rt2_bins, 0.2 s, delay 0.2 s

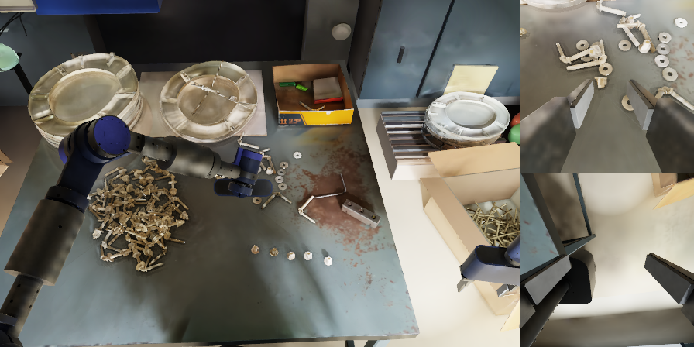R 420 -464 117, 1 1 -100, 1 -100 -1, 90. L 698 175 66, 62 8 -78, 12 -99 -1, 40. Camera -71 23 1086, 63 9 -77, 13 -99 0

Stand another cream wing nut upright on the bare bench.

0 128 128 128 128 128 128 1 131 130 124 128 128 128 145
